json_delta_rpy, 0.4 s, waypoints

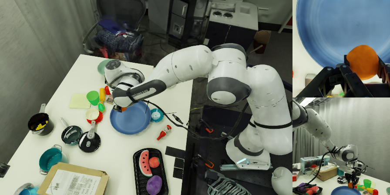R 684 -55 95, 0 0 -100, 4 100 0, 44. Camera 403 452 975, 15 -57 -81, -97 -25 0

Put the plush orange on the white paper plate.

{"arm": {"position": {"x": -86.3, "y": -133.3, "z": 54.1}, "rotation": {"roll": -0.1, "pitch": 0.0, "yaw": -26.8}, "grip": 0.05}}
